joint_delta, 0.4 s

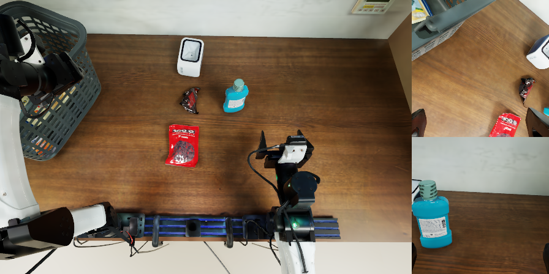R joints 1 0 2 -7 0 0, 243 -243 182, 100 1 -9, 2 -100 4, 96. L joints 13 79 98 -76 9 -21, 312 298 329, 55 -2 -84, 45 -84 32, 77. Camera -29 -26 843, 37 -1 -93, 1 -100 1

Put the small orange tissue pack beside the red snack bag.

L598571608457501543499
